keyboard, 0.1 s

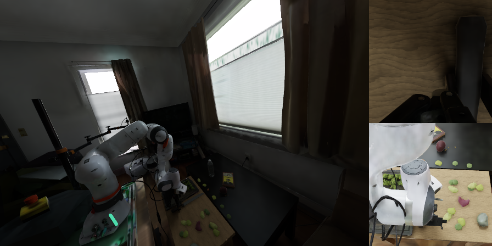R -204 843 667, -7 100 -4, -40 1 91, 24. Camera 885, -4 22 97, 98 18 0

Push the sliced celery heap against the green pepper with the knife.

> x24
